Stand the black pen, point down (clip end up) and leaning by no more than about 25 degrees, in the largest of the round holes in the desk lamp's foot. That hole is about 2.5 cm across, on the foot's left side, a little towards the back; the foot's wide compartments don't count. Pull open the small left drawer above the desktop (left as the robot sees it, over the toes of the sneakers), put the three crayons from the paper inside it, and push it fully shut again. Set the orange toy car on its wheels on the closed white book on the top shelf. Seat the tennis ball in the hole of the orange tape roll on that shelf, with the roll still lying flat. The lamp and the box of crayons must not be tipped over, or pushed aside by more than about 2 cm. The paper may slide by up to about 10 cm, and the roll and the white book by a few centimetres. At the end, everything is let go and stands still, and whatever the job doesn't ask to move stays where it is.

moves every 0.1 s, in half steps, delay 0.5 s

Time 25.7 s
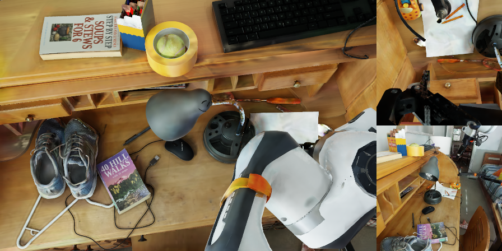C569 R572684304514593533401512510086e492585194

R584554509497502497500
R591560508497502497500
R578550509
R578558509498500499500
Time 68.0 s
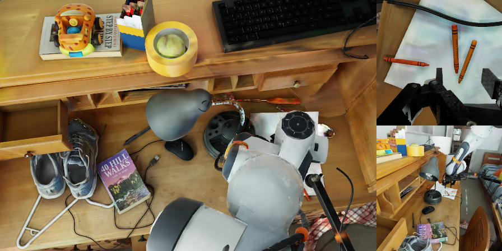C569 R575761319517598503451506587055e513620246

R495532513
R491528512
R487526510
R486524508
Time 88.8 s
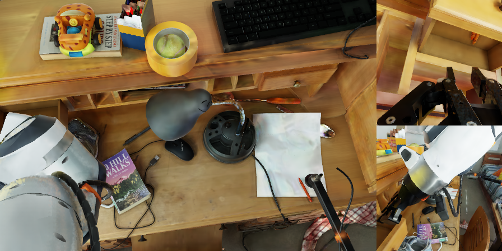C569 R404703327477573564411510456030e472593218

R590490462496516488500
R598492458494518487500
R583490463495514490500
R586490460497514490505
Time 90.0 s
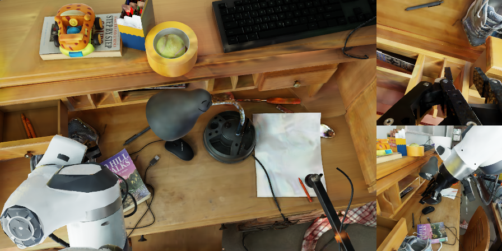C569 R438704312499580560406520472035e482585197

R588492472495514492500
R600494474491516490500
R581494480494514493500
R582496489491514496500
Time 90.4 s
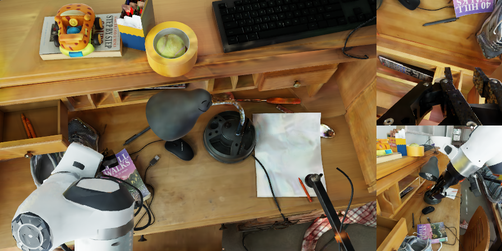C569 R449704307507582557406524477035e485584190

R584500494486514497500
R597506499482516497500
R578504502486514497500
R576506504486514499500
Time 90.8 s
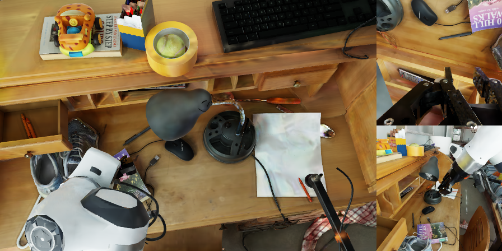C569 R463705303515584552405527483035e488584184

R579508507484514498500
R590510511481516499500
R573508516484512498500
R574510520484512498500
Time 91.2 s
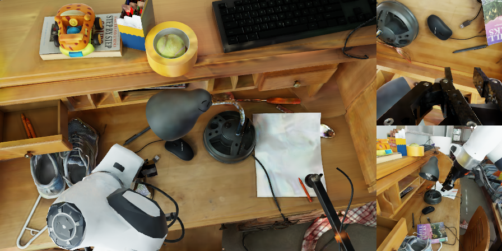C569 R474706302519587545405527488035e490584183

R577514523482514497500
R589518526479516498500
R573514526482514497500
R577514528482514497500
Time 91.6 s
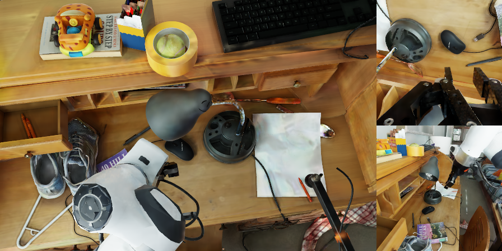C569 R486708301522591536404526492035e491584183

R582516527480514497500
R592518529477516498500
R577514528482512497500
R581514529482514497500
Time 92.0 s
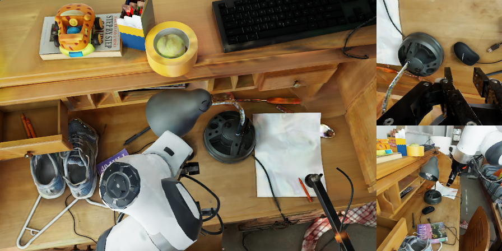C569 R498710301524593527403526497035e492584187

R585516529480514497500
R596518529478516496500
R584514528482514495500
R587516530482514495500
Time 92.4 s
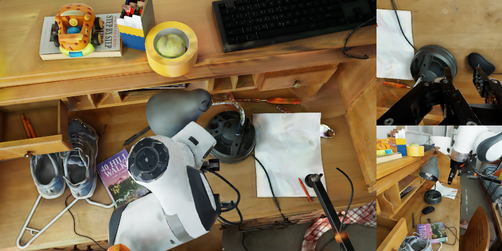C569 R509712302525595516403526501035e492585193

R592518529480516497500
R601518528477518498500
R588514528482514497500
R591516531482514497500
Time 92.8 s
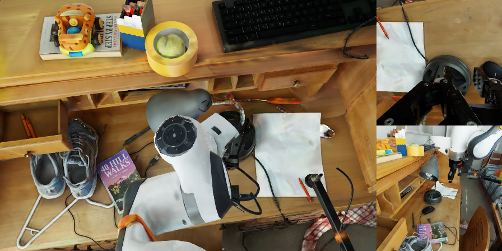C569 R520715303526596506404526505035e491586200

R592518529480514497500
R601520528477516498500
R585518529482514497500
R589524530482512502500
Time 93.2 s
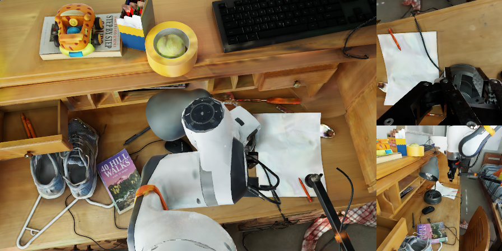C569 R532717303526596495404527509035e490588209

R589530530484512507500
R598534529483512511500
R582528527488510508500
R578536530490510515500
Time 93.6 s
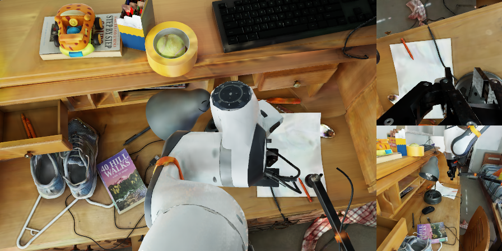C569 R544719304526595485405528513035e490592218

R574544531491508522500
R579552533491508529500
R569544531494506521500
R573548533495508524500
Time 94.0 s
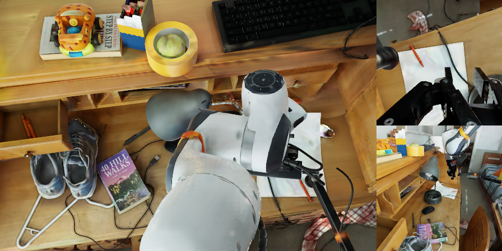C569 R556723305521595477405525517035e492597228

R571552532496508526500
R579556535496508533500
R567546532497506525500
R571552532496506526500
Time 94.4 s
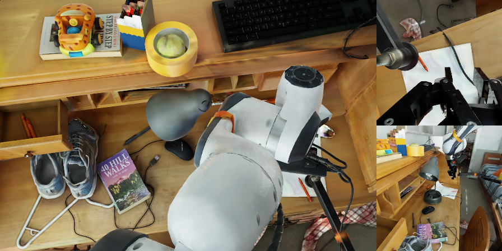C569 R565728305509596473403514520035e498604237

R571556534495506528500
R576560536494506532500
R578576530492500525500
R576592525488494519500
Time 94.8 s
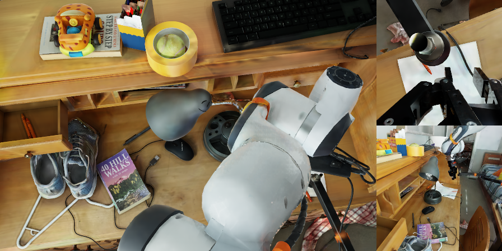C569 R575734306495596471403502524035e507614243

R558590522489490513500
R538598519486482503500
R526596516484476496500
R518588509482474491500
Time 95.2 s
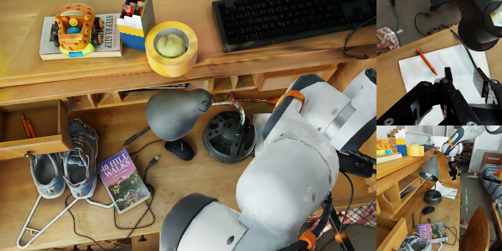C569 R584739307481593468404490526035e518627248

R515562506484480492500
R514552503487482490500
R517542500488484491500
R518538498488484491500
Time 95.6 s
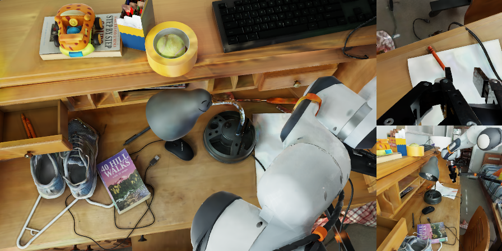C569 R590752307479590462403486520035e526643252

R518536498490486492500
R516534498490488492500
R516530498491490490500
R516528498493490491500
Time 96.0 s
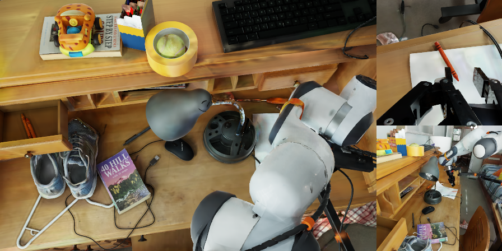C569 R590761307486588454401490512035e526652254

R515526499493490491500
R517528500493490491500
R518524503495492492500
R518520505497494492500
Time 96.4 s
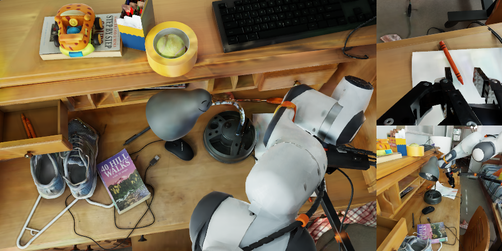C569 R590765306490586451401492507035e526656255

R516516504498494493500
R516510504498496493500
R516510504498496493500
R516510504498496493500
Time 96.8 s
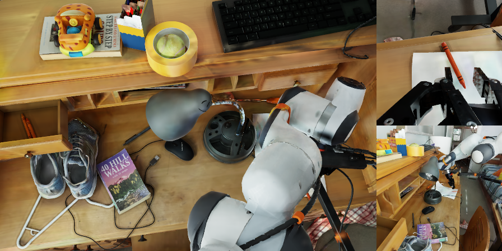C569 R590767305493585448400494504035e525658256

R513510505500498496500
R509510505
R507508505
R506504502
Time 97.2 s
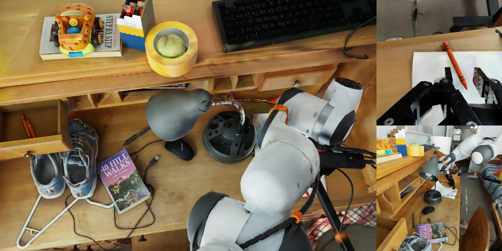C569 R591768305494585447400494503035e525659256

hold
hold
hold
hold
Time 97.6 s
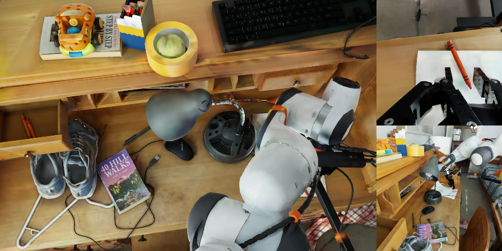C569 R592769306496585447400496502035e525661256

hold
hold
hold
R496498500
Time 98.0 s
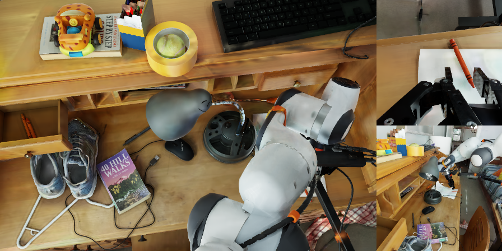C569 R593769306497585447400497501035e525662256

R495498502
R493498502
R493498502
R489502502500502500500
R485504501497504501500
R480506501497506501500
R479510498496508500500
R479514494496506500500
R483518489496506500500
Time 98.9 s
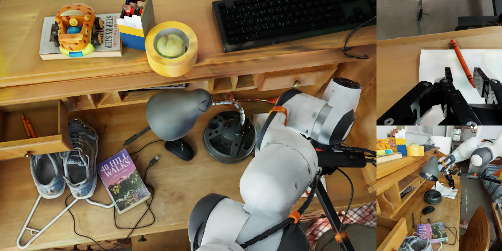C569 R593770306496585447400497502035e525662256

R484524485
R488526480
R489530479
R491532479
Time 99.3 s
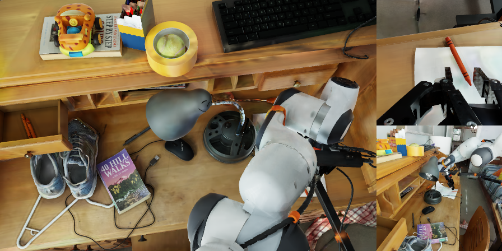C569 R591771306495585447400497505035e525662256

R492526486
R495518492
R494510498
R496508500
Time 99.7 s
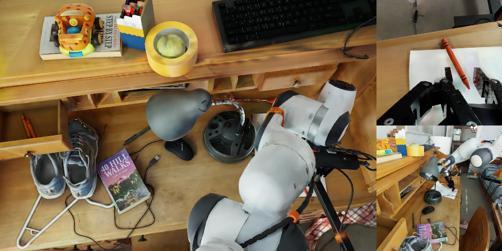C569 R590773304494584446400497507035e525663256

R496506500
R496506500
R494506500500500500465
R494504498500500500465
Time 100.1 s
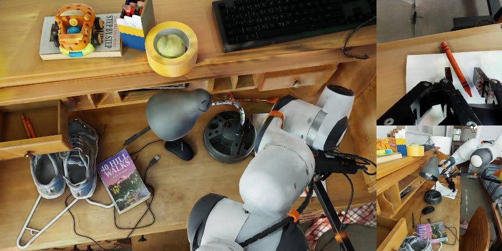C569 R589776303494584446400497507035e525663256

R494504498500500500468
R493506497499500502478
R492506499501500503488
R492504499501500503493
R493504497501500503493
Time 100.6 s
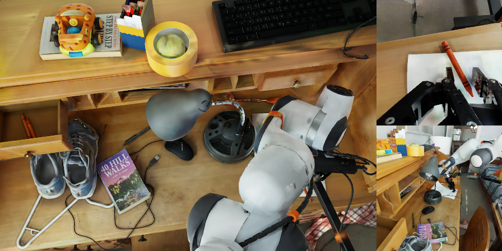C569 R590776303494584446400498507021e525663256

R494504498501500503493
R494504498
R494504498
R494504498
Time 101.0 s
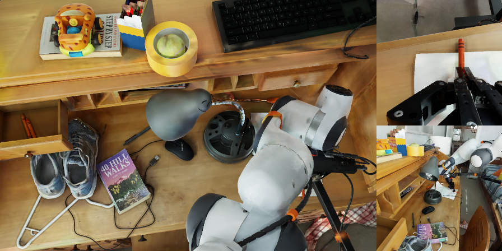C569 R590776303495584446400498506007e525663257

R494504498
R496490500
R499478502
R505462504
R510446506
R520430503
R528418500
R532412495
R537412493496498505493
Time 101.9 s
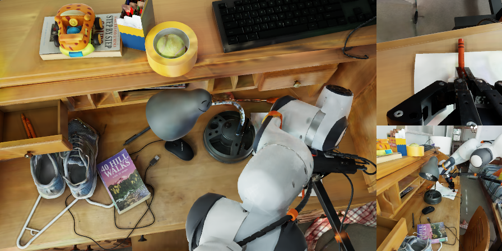C569 R589776303494584446400498507007e525662257

R529432492496498505493
R523452490496498505493
R515470489
R511478489496498505493
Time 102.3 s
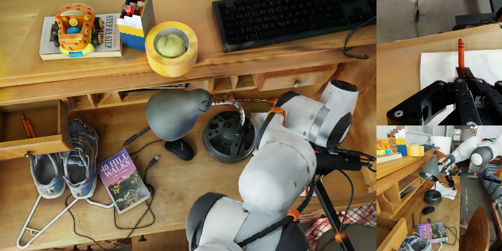C569 R592769305495585447400499507007e525660256

R510478491496498505493
R510478491
R511482494
R510490495
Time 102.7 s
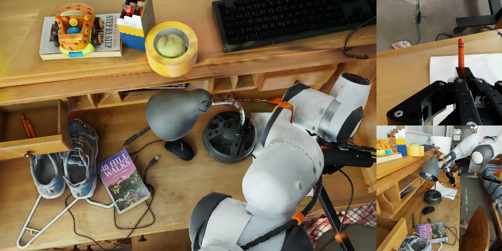C569 R594763305495585447400498508007e526658255

R507498498
hold
R499506502
R499506502
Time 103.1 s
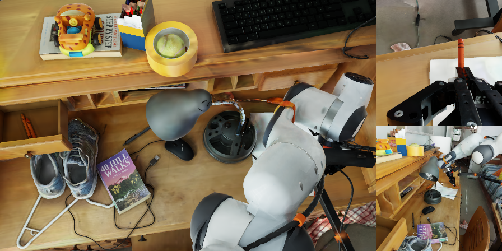C569 R595761304493584446400497508007e527658255

R499504502
hold
hold
hold
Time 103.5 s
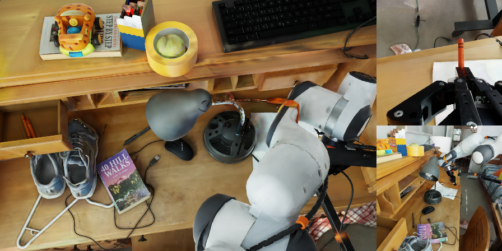C569 R596760304493584446400496507007e527659255

hold
hold
hold
hold
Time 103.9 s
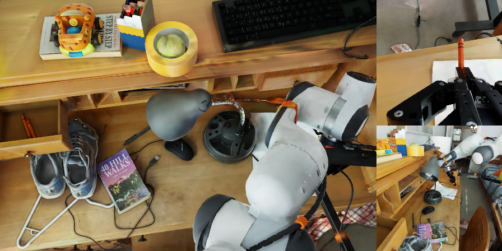C569 R596760304493584446400496506007e527659255

R474470511506508500493
R451442526514518501493
R420412535523522500493
R392390540532524502493
R378396526531518497493
R370412508530512494493
R371432491528506494493
R395458478521504495493
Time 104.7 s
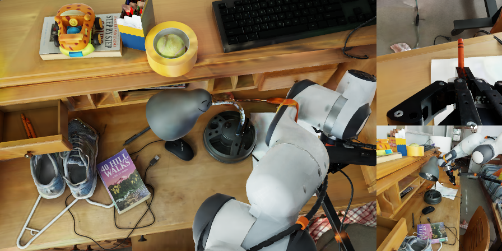C569 R593756307492586449401497511007e525653254

R399464472522504493493
R406464472523502490493
R403458473527500487493
R416460472521500489493
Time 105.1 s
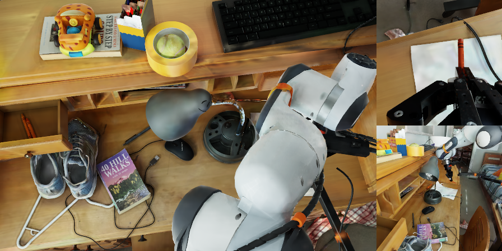C569 R581742315493592462401499515007e517634253

R413456469521500489493
R414456467523500490493
R412454468526500489493
R427462467521502491493
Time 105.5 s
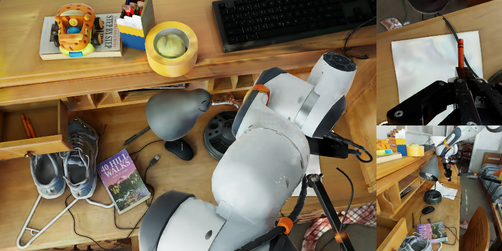C569 R568738316497596471401501515007e507619247

R420464463522504493493
R418466462523504496493
R410468461527506497493
R425474462522504500493
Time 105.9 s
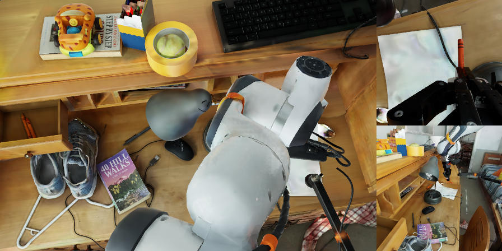C569 R556732317501598480401504514007e500608240

R419472460523506502493
R415472460525506503493
R405472463528508505493
R416476463524506505493
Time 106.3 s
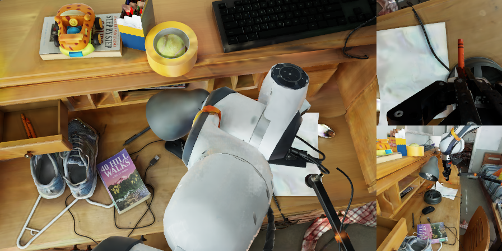C569 R545728316504599489401505515007e495600232

R411476463525506508493
R409474463527508508493
R400474464529510509493
R415478465524508509493
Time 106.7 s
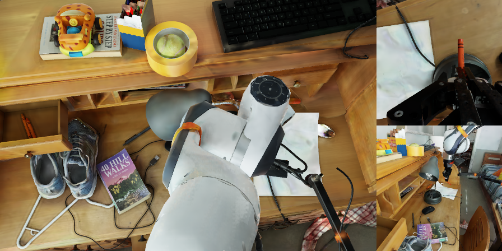C569 R535724315503600498401503516007e492594223

R411476463524508509493
R411476463526508510493
R404474465529510509493
R419478464524508509493
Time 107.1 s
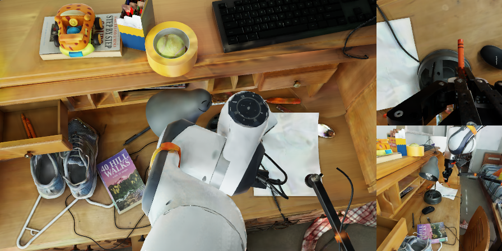C569 R523721313501600508402500518007e491590214

R416478463524508509493
R416476463524510509493
R407474462527510508493
R422478463522508509493
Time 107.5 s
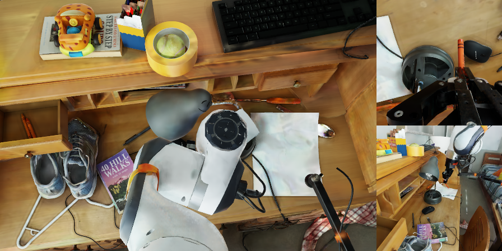C569 R511718312499598518402495519007e489587205

R421478465522508509493
R420478469524508511493
R412476472524508509493
R429482473520506510493
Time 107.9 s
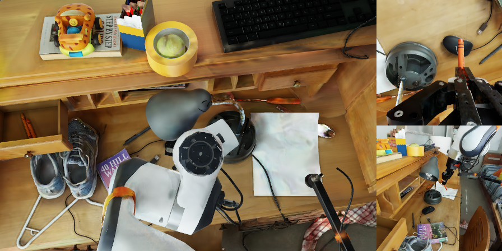C569 R498714310497596528403491521007e488585198

R430484481516506508493
R430484492513504510493
R422482502513504510493
R438486500512504509493
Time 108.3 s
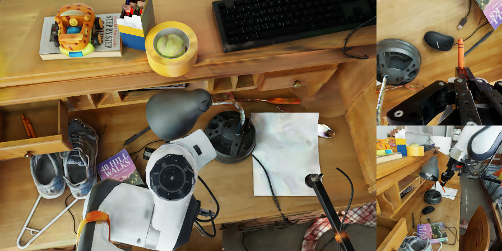C569 R486711309494593538403485521007e487585193

R437488508512502509493
R436488516510502508493
R428488526510500508493
R441494524508502507493
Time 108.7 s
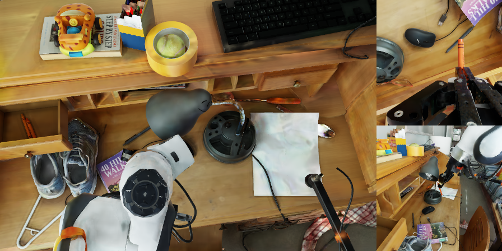C569 R474708310491590543404481520007e486584191

R437498529508502507493
R434500532508502507493
R426498536508502507493
R439502530506502507493
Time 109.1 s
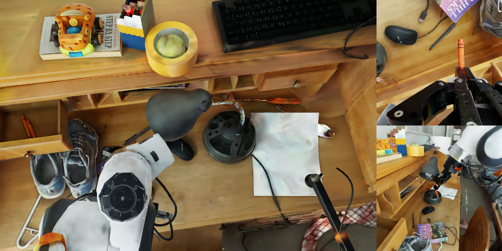C569 R463705312487588546404477517007e484584191

R438500532508502507493
R438500534508502507493
R427496538510502508493
R441500531508502507493
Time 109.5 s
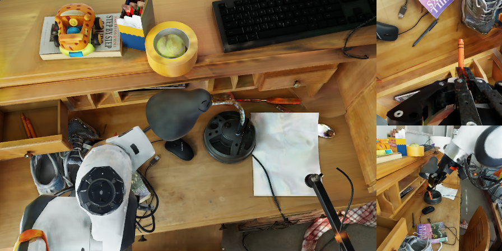C569 R450702317483586549405474514007e482585195

R438500532506500507493
R436502533506498507493
R425500538506498507493
R443502530505500504493
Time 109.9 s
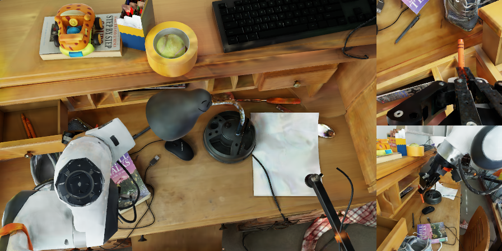C569 R440701321480584550405471512007e480586199

R440510528501496503493
R438516527500494500493
R436518527498492499493
R426524525493488497493
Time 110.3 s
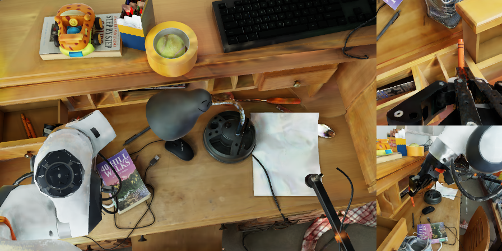C569 R429699325476583551406468508007e477587204

R422528525489486496493
R433528523490488494493
R440544522489488496493
R446562518487490495493
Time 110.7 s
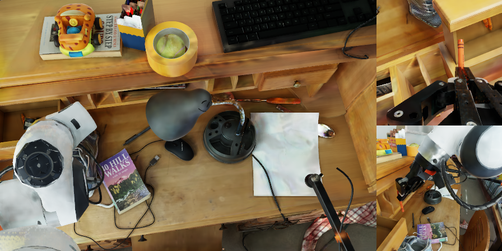C569 R418699328473582551406466504007e474589209

R465580512487494495493
R480586507489496496493
R492584505491498496493
R499560502493498497493
